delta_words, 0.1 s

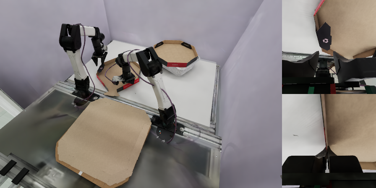R -68 716 754, 2 100 -2, -60 3 80, 1. L -329 649 901, 2 100 -5, 99 -3 -13, 47. Camera 735, 0 74 67, 100 0 0

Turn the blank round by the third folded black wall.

R tipaway 0 close 1 L left 15 down 1 away 8 tipaway 1 tipleft 2 close 1
